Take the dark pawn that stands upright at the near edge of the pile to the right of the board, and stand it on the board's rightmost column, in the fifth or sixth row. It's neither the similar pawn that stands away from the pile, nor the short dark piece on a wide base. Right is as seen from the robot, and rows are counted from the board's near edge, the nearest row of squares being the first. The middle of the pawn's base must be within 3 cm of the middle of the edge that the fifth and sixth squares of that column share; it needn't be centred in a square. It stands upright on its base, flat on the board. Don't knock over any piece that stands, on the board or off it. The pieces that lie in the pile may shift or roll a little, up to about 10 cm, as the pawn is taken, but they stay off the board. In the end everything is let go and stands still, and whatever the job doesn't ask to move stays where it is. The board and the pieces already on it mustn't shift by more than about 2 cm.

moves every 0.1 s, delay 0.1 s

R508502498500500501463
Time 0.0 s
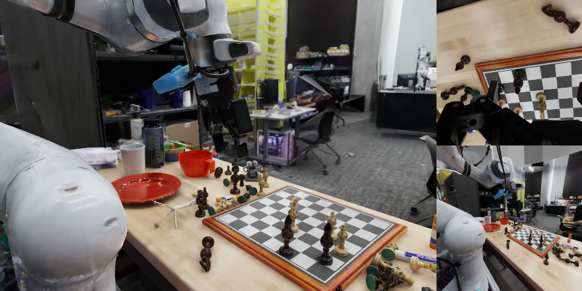C515 R501545383519598494458514590083e401479305

R515505495501500502463
R529509491501500503465
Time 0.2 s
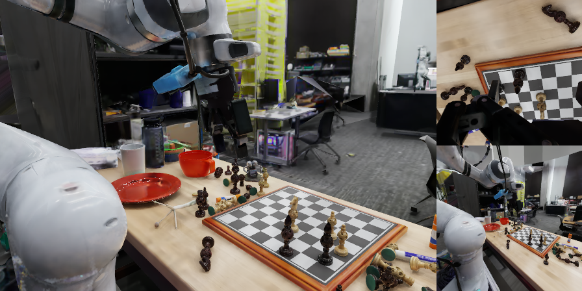C515 R501546383519598494458514590077e401479305

R541512487501499504474
R543513486500499504483
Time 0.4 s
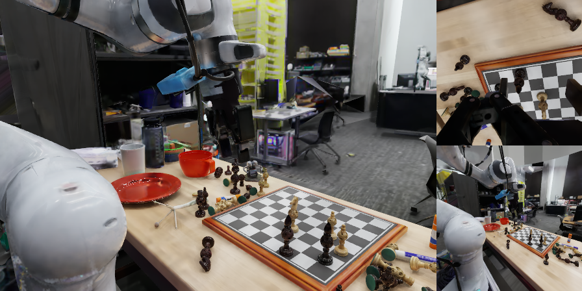C515 R504547382518598495458512590059e402477306

R546514485500499504492
R548513486499498503500
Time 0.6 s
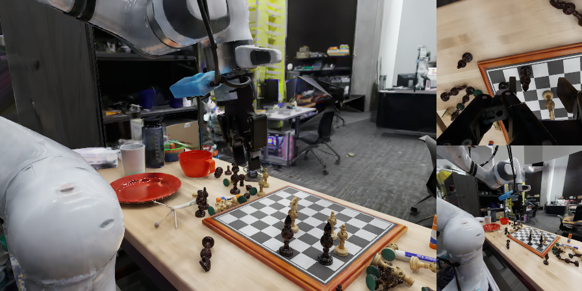C515 R508548381516599496458510590046e404476307

R551511486499498503500
R553511486499498504500
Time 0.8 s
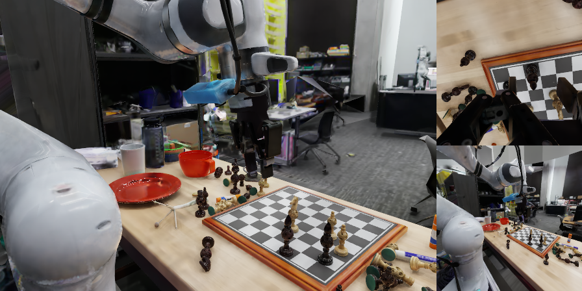C515 R515552378514599497458509590046e409472311

R554512486500498504500
R554512486500498504500
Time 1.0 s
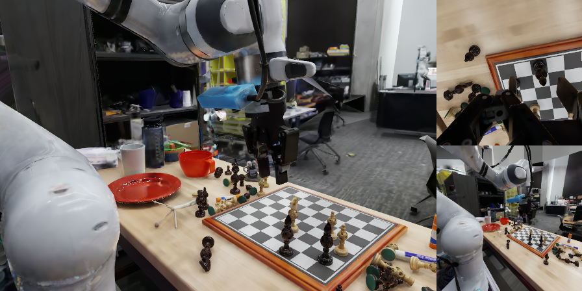C515 R521554376513599497457508590046e413469314

R554514486499499504500
R554515485499499504500
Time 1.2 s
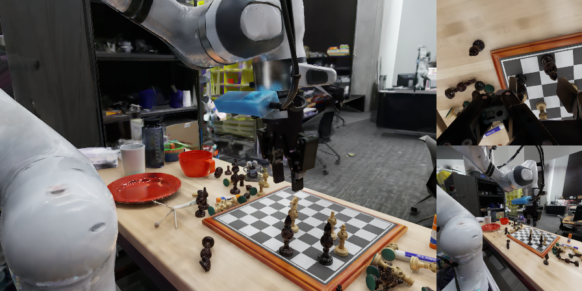C515 R528556373511599498457506590046e418466317

R554515486499498504500
R555517485499498504500
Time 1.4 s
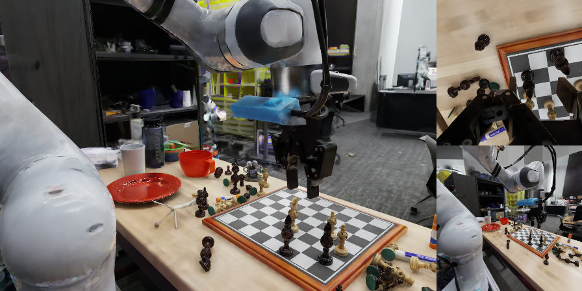C515 R534559371509600499457505590046e424464320

R555518485499498503500
R554519485499498503500
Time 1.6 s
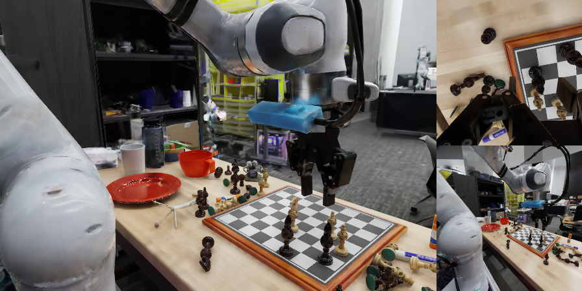C515 R540561369507600499457504590046e431462322

R553522486499498503500
R552524486500498504500
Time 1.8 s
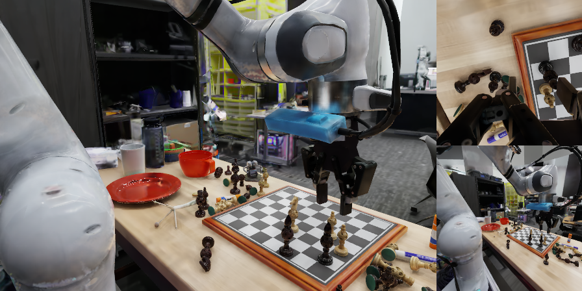C515 R547564367506600499456504590046e437461325

R550525488500499504500
R538518492501499503500
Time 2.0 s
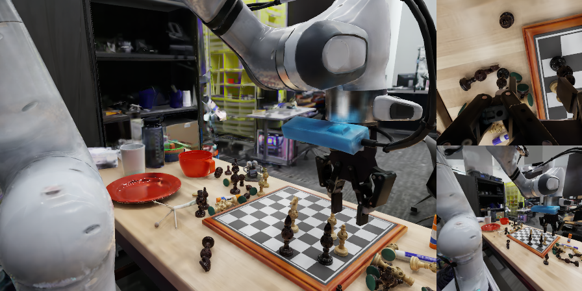C515 R553568364504600499456503590046e444460328

R534518494
R529516496501499502500
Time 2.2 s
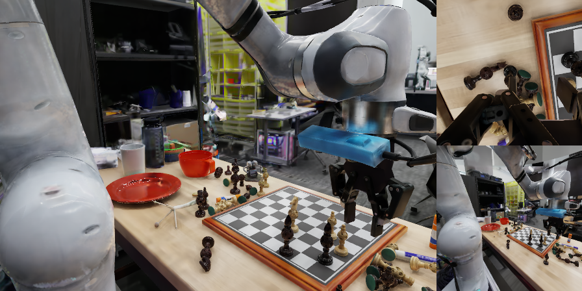C515 R557572363503600498456503590046e450460331

R527516496
R525514496501499502500
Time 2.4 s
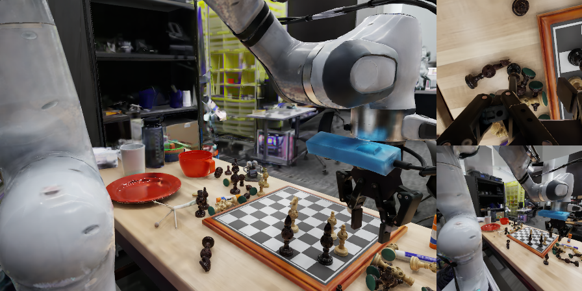C515 R560574362502600498456502590046e454461333

R522512496
R519510497
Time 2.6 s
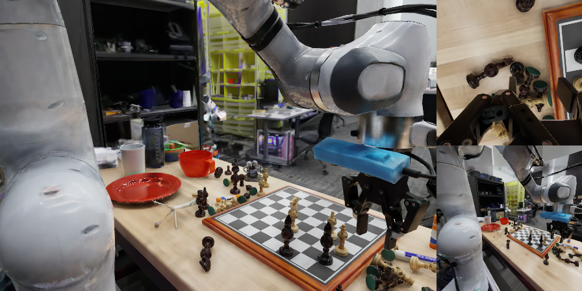C515 R562577361501600498456502590046e457461334

R517508498
R515507498
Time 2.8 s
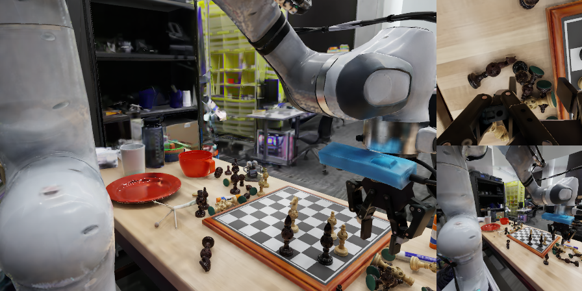C515 R564579361500600498456502590046e460461335

R514507498
R513507498
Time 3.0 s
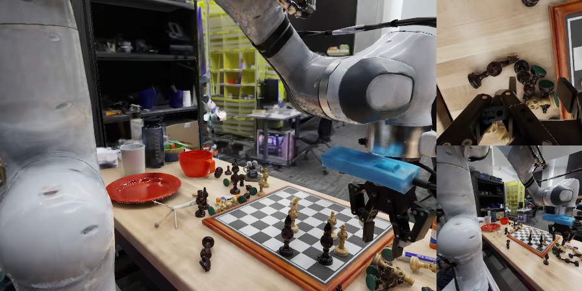C515 R565580361500600498456502590046e461462336

R513507498
R512505498
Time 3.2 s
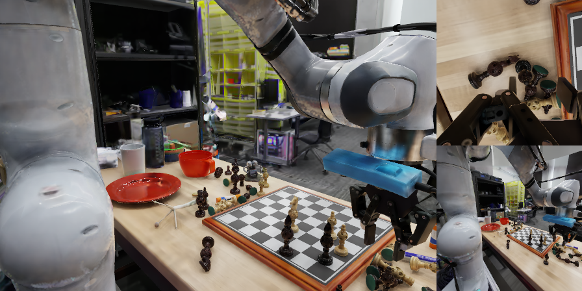C515 R566581361500600498456502590046e462462336

R511502499
R510500499
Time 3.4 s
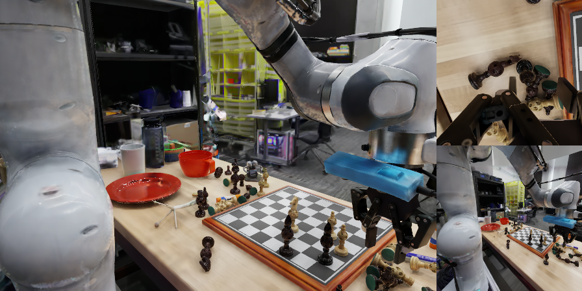C515 R566582360500600498455502590046e463462337

R509498499
R508498499
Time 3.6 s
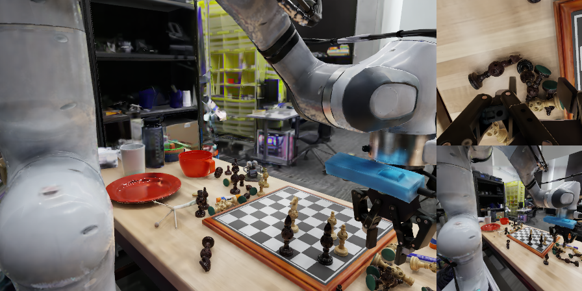C515 R566583360500600498455502590046e464462337

R508498499
R507499499
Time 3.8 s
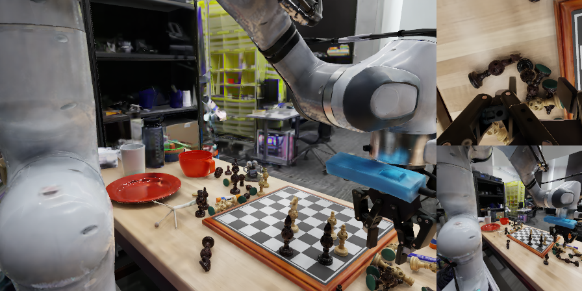C515 R567582360500600499455501589046e464462337

R505500499
R503500500
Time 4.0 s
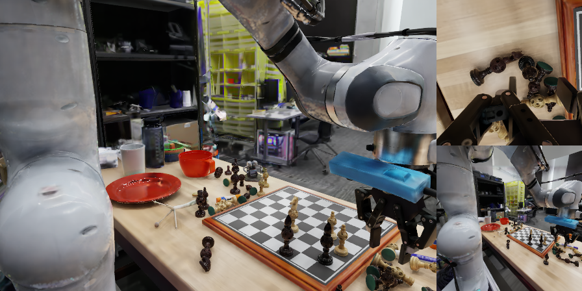C515 R568582360501600499455501589046e464463337

hold
hold
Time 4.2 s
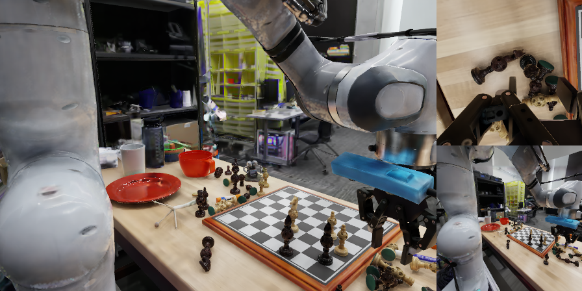C515 R569582360501600499455501589046e465463337

hold
hold
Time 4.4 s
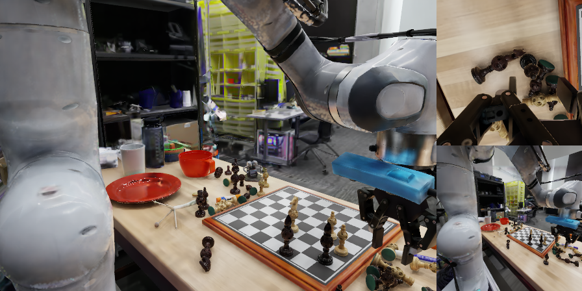C515 R569582360501600499455501589046e465463338

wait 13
R499510501
R500519501
R500520501
R502526501
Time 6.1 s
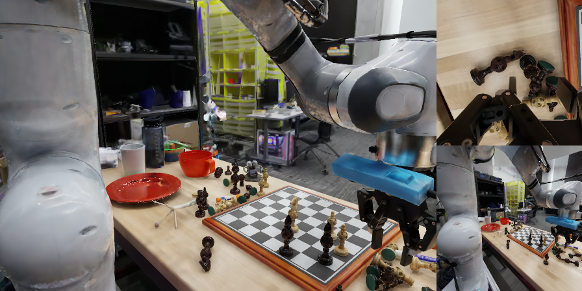C515 R569583360500600499455501589046e465463338

R503527501
R503526501
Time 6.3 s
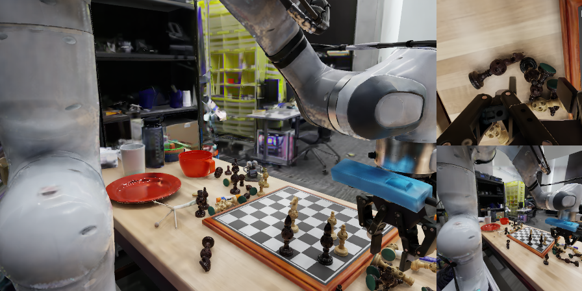C515 R569586360500600499455501590046e467463339

R502524501
R502520501
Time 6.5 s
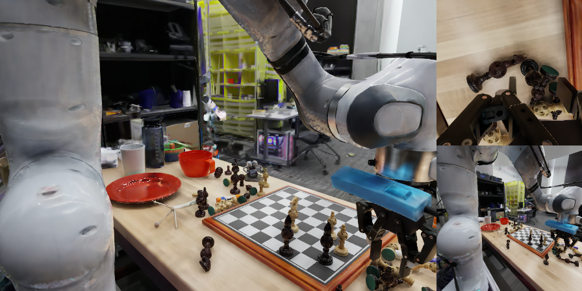C515 R569589360499600499455501590046e469464339

R502516501
R502514500
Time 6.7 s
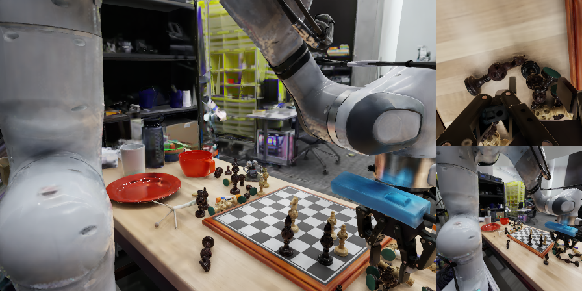C515 R569591360499600499455501590046e470464340

R502514500
R501515500
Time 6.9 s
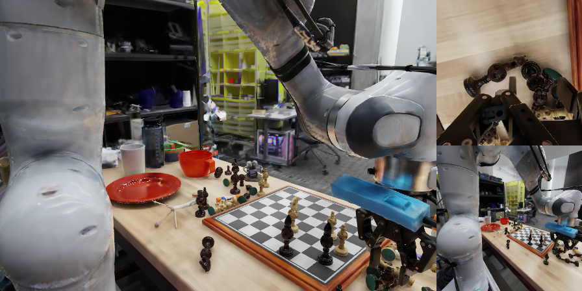C515 R569592360499600499455501590046e471465340

R501515500
R501513500
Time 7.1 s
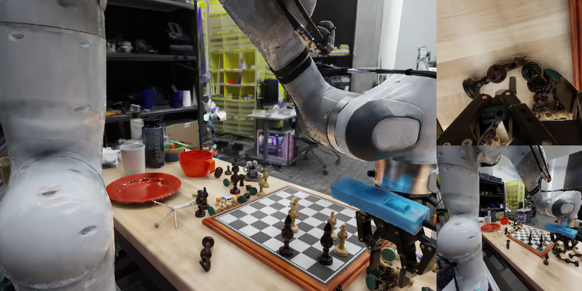C515 R569594360499600499455501589046e471465341

R501510500
R501508500
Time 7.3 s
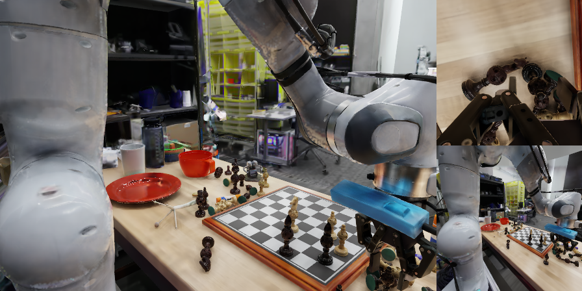C515 R569595360499600499455501590046e472465341

R501506501
R500505500
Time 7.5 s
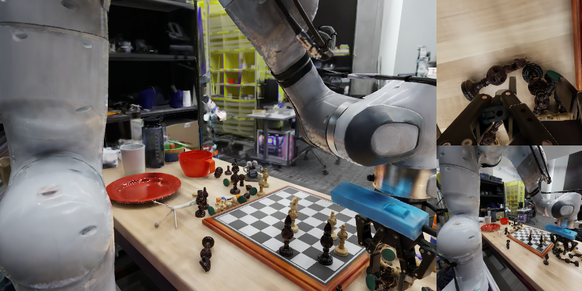C515 R569595360500600499455501589046e472465341

R500504500
hold
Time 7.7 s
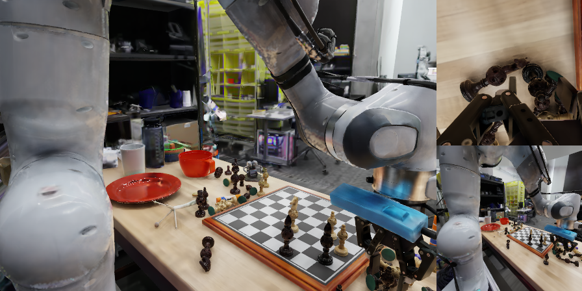C515 R569596360500600499455501589046e473465341

hold
hold
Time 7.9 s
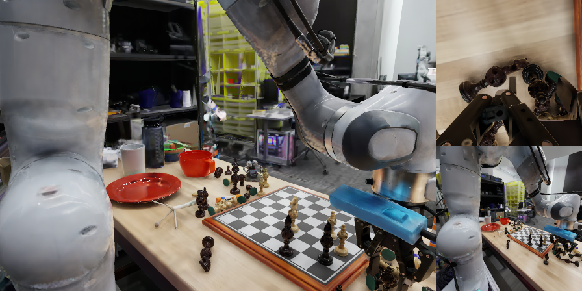C515 R569597360500600499455501589046e473466342

hold
hold
R500499500501500500460
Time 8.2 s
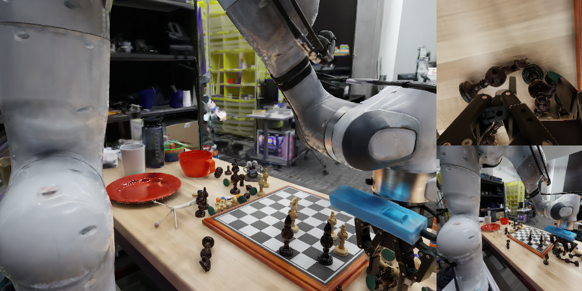C515 R569597360500600499455501589046e473466342

R500499500501500500460
R500499499500500500460
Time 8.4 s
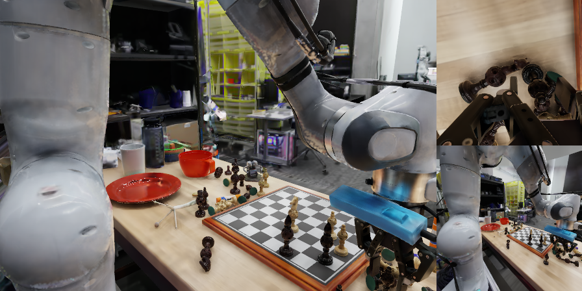C515 R569597360500600500455501589039e473466342

R500499499500500500466
R500499499500500500475
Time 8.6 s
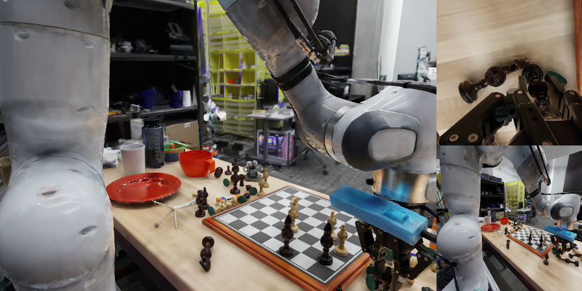C515 R569597360500600500455500589023e473466342

R500499499500500500480
R500499499500500500480
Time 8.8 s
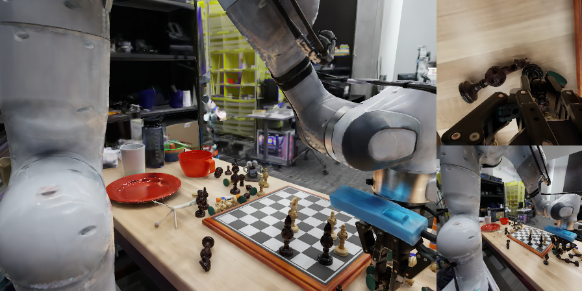C515 R569597360500600500455500589021e473466341

R500499499500500500480
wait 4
R500489500
R499479501
R500459505
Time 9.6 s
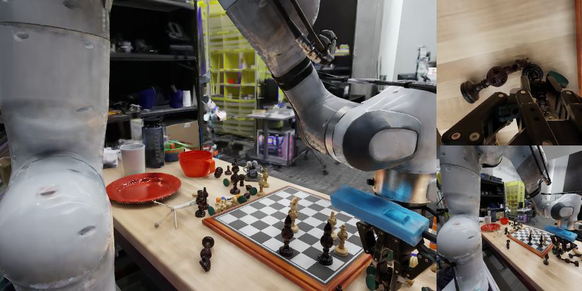C515 R570596360501600500455500589021e473465341

R500442508
R502445521
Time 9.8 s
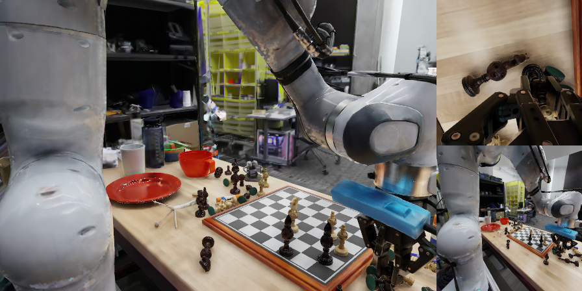C515 R570594360501600501455500589021e471465341

R503456532
R504470540497501502490
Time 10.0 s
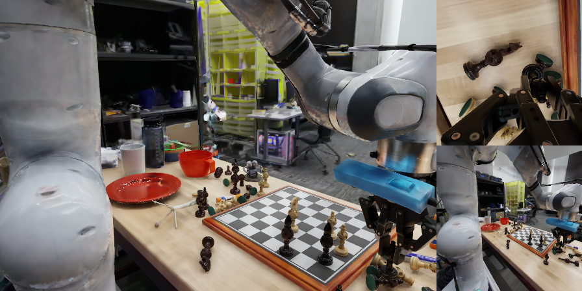C515 R571583364502600502454499589021e467463339

R503485532496501502490
R506493534496501502490
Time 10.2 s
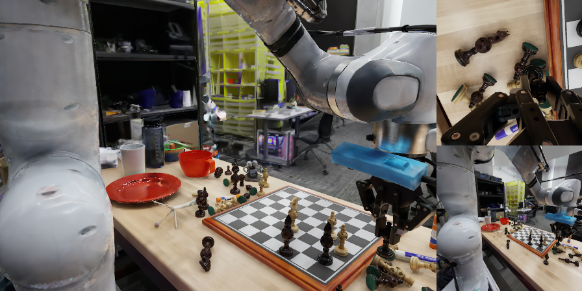C515 R571578370502600503453498588021e465463339

R509499536496502502490
R512501542496502502490
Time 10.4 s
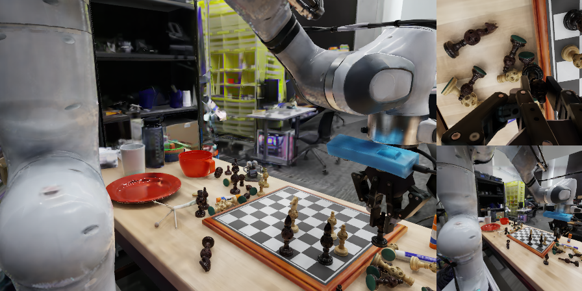C515 R572577375502600503453498588021e466463340

R511503535496502503490
R512505538496502503490
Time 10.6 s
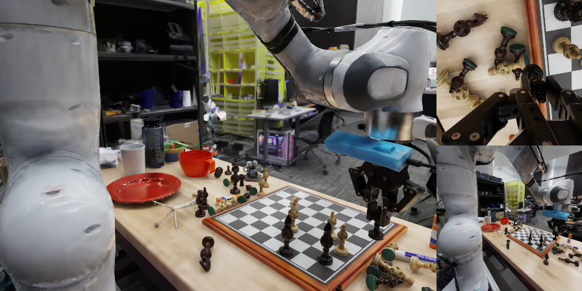C515 R573576380503600503453499588021e467464342

R513507541496503503490
R514507545497503502490
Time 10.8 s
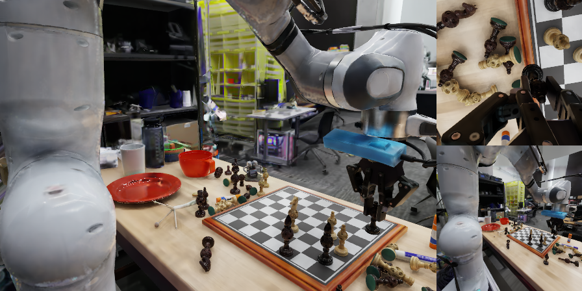C515 R574577385502600503453499588021e470465344

R511507538497503502490
R510514533497502502490
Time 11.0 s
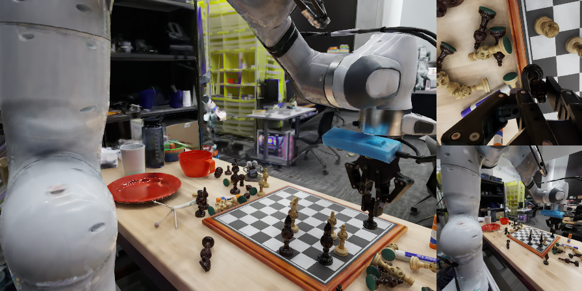C515 R575577390502600502453499588020e472466346

R508518526497502503490
R508520522497503503490
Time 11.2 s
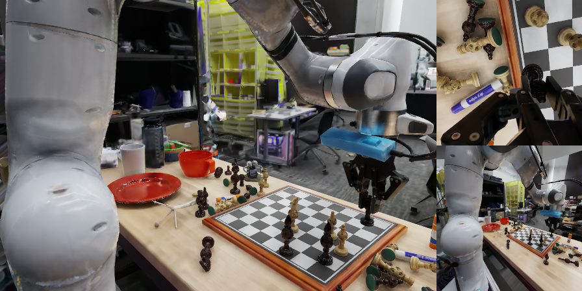C515 R576579396502600502453499588020e475467348

R507520521497503502490
R507517519498503502490
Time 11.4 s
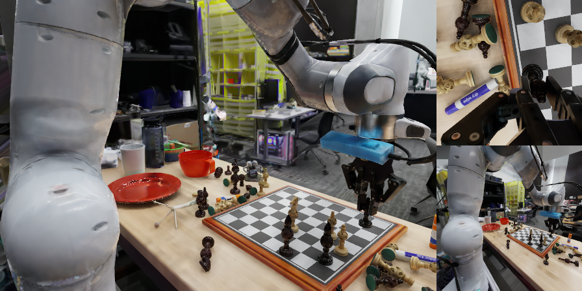C515 R577581398501600501453499588020e477469350

R506515516498503501490
R506513512
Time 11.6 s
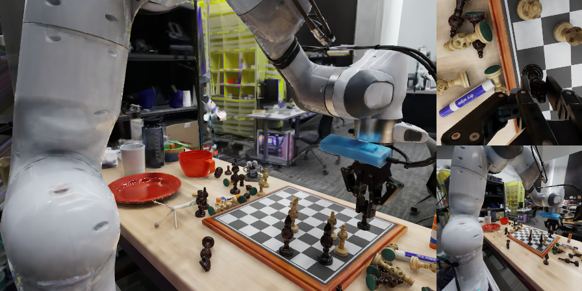C515 R577583400500600501453499588020e478470352

R505513510
R505513509
